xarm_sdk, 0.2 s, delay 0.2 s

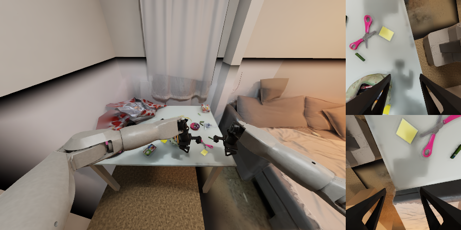R 569 -311 107, -1 1 -100, 97 -26 -1, 77. L 578 -45 116, -9 -29 -95, -95 31 0, 64. Base. Camera 154 59 733, 79 0 -61, 1 -100 0
right.set_servo_cartesian([569.4, -311.4, 107.3, -179.6, -0.3, 74.9])
right.set_gripper_position(730)
left.set_servo_cartesian([578.5, -44.7, 116.1, -179.8, -17.9, -108.3])
left.set_gripper_position(603)
base.move(0.0, 0.0, 0.0)

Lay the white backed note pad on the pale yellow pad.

right.set_servo_cartesian([569.2, -311.4, 107.2, -179.5, -0.3, 74.9])
right.set_gripper_position(720)
left.set_servo_cartesian([578.6, -44.7, 116.1, -179.8, -17.9, -108.3])
left.set_gripper_position(604)
base.move(19.5, -3.1, 0.0)
